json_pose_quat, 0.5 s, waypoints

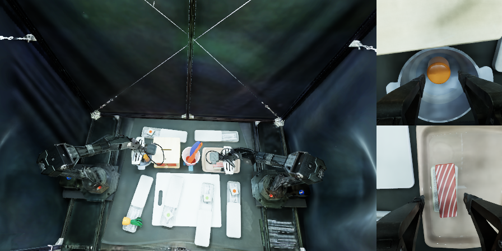R 118 -206 41, -1 26 -97, 100 2 -1, 52. L 145 232 60, -3 -26 -97, -100 4 2, 45. Camera -212 -6 1234, 43 0 -90, 3 -100 2
{"right": {"position": [0.118, -0.206, 0.041], "rotation": [0.095, -0.695, -0.707, -0.088], "gripper": 0.052}, "left": {"position": [0.145, 0.232, 0.060], "rotation": [0.100, 0.686, -0.715, 0.085], "gripper": 0.045}}

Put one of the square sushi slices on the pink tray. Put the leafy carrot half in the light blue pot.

{"right": {"position": [0.092, -0.192, 0.080], "rotation": [0.080, -0.692, -0.713, -0.081], "gripper": 0.053}, "left": {"position": [0.097, 0.252, 0.097], "rotation": [0.045, 0.691, -0.721, 0.040]}}
